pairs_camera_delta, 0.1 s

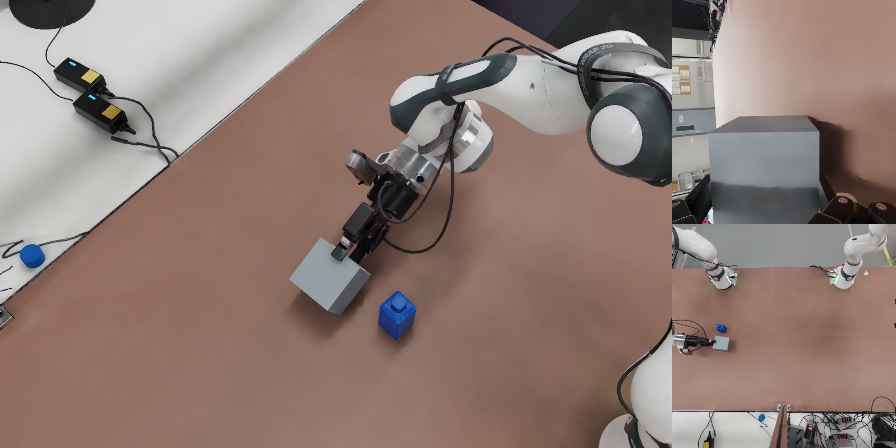R 14 66 1312, -60 80 0, 28 21 94, 80. Camera 1227, 0 -52 -86

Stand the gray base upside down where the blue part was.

position x=+3 y=+0 z=+5 rotation rx=+0.1 ry=+0.4 rz=-0.2 grip=+7
